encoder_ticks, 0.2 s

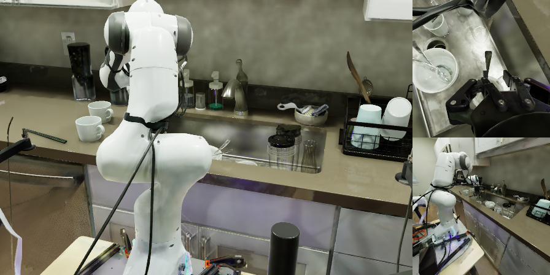R joints 22 28 11 -99 -23 102 -25, 506 221 -13, -19 -45 -87, -93 37 1, 40. Camera -741 -364 604, 87 28 -40, 31 -95 0
2293,2369,2174,918,1791,3203,1760,40

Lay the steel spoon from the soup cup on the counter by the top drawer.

2290,2370,2170,912,1791,3229,1757,39
